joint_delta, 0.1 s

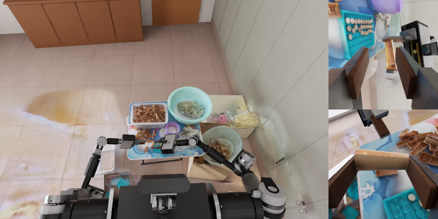R joints 142 -80 -150 -74 89 43 -31, 469 48 99, 15 89 -43, 94 -27 -23, 47. L joints -101 -90 109 -101 -66 75 -27, 489 123 106, 8 -94 -32, 0 -32 95, 27. Camera -91 12 1357, 57 -3 -82, -4 -100 1

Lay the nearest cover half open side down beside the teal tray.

R516498498446351541714493 L479513534476568523435499
